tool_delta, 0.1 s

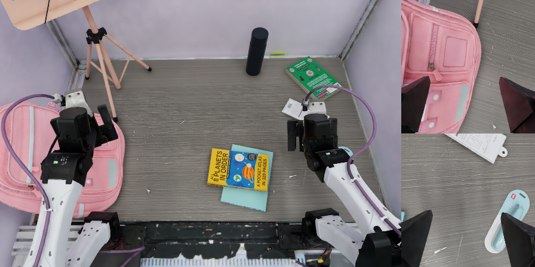R 330 837 452, 23 61 76, 96 -24 -10, 86. L -326 725 425, -25 54 81, 95 -2 31, 86. Camera 967, -2 87 49, 100 2 0

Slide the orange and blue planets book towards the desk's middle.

R494485498513492476500
